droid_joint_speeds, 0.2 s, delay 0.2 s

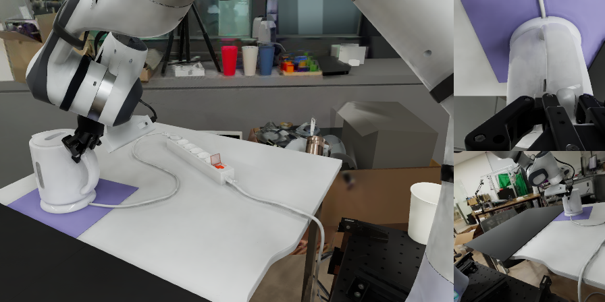R joints 8 46 -16 -95 64 169 -57, 780 -134 147, 57 -4 -82, 7 100 0, 18. Camera 116 439 529, 39 -82 -42, -90 -43 0

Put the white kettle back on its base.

[0.00, 0.00, 0.00, 0.00, 0.00, 0.00, 0.00, 0.34]
